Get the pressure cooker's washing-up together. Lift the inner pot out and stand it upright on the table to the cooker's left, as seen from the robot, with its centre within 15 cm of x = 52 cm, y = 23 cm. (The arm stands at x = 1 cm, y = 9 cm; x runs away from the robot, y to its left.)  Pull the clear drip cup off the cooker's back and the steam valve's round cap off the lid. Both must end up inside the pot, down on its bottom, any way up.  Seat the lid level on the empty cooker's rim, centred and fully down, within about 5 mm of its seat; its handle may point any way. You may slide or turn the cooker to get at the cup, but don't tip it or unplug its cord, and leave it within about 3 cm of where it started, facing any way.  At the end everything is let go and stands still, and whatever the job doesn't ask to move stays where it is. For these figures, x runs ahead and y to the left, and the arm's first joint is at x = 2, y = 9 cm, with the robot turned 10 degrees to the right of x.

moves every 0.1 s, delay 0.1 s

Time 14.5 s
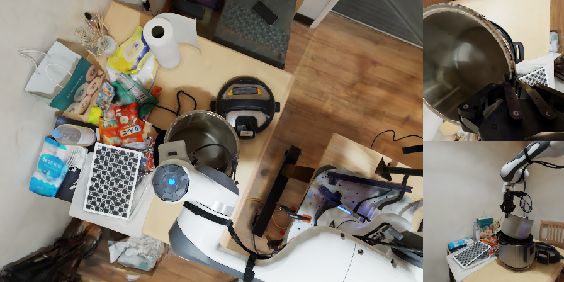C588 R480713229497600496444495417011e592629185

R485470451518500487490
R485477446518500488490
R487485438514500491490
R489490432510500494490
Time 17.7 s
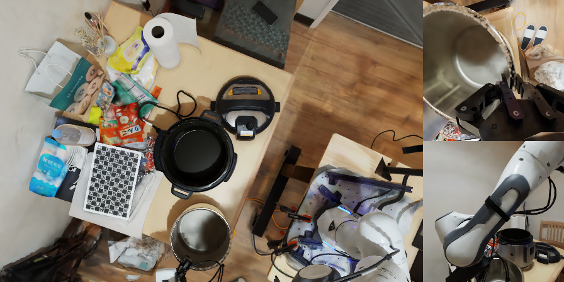C588 R477778144515597521445526420025e564650161

R496504505501499500527
R497504502500499500518
R498504500500499499509
R499504499
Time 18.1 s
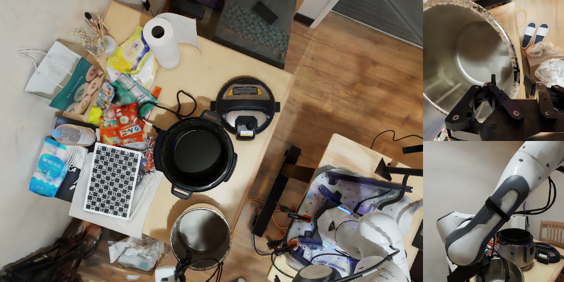C588 R476778146514597522445526421057e564650161

R499503499
R498503499
R498501499
R498500499
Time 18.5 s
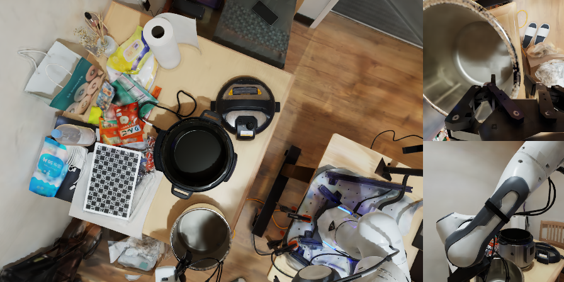C588 R476779146515596522446527420057e564651160

hold
hold
hold
hold
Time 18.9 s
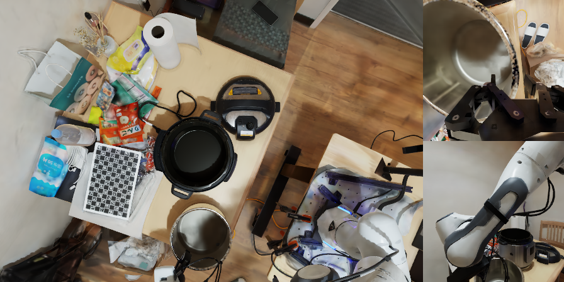C588 R476779146514596522446526420057e563651160

R502500499
hold
hold
hold
R499481497
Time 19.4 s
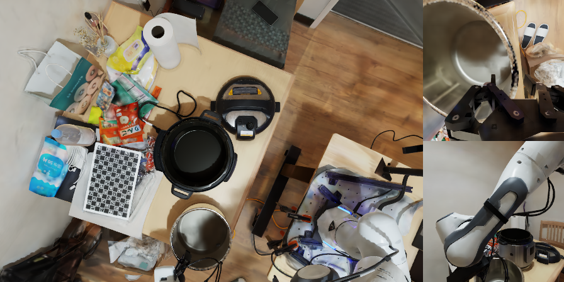C588 R476779146515597522446526420057e563651160

R496462493
R496441493500500500513
R499426495500499501513
R505419506500499501511
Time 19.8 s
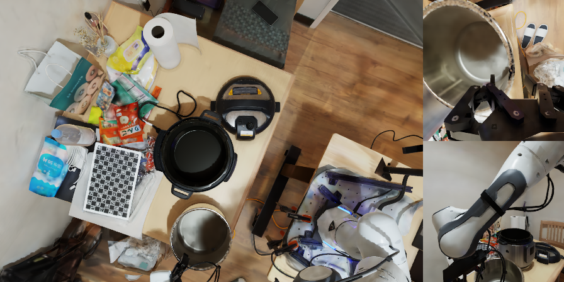C588 R474771144516596522446527420064e565649160

R511417516
R513426535500500500517
R514435551499500500517
R514446566499501500515
